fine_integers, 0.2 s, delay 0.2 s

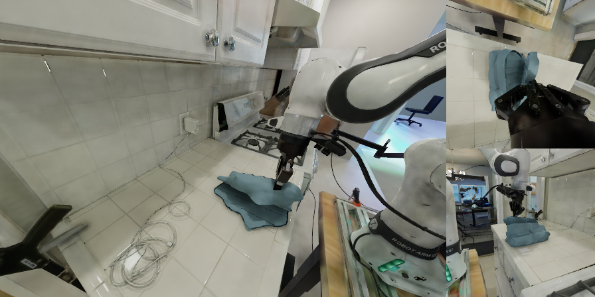R 353 107 142, -1 26 -96, -17 95 26, 7. Camera 361 480 455, 39 -77 -51, -87 -49 7
35346,10659,14214,-2624,30894,4165,682

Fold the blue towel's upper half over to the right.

35542,10652,14116,-2599,30912,4125,23
